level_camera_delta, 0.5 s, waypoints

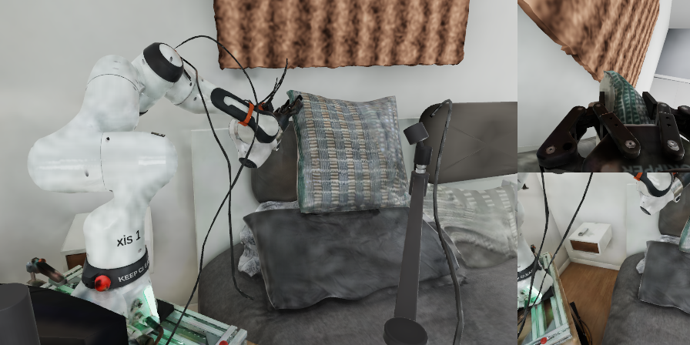R 137 201 1421, 50 -52 69, 60 -37 -71, 57. Camera 830, 0 33 94, 100 0 0

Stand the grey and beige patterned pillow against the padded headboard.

R501501499500501502514
